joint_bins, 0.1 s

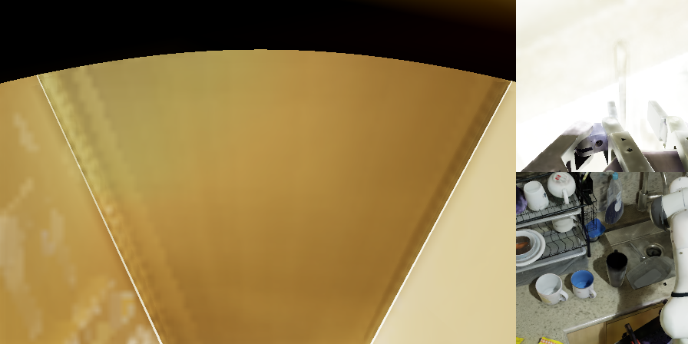R joints -22 51 -25 -110 34 145 -33, 364 -426 78, -11 7 -99, 61 79 -2, 35. Camera 531 805 1510, -12 -76 -64, -99 15 0

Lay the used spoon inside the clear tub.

126 133 130 135 128 127 127 103
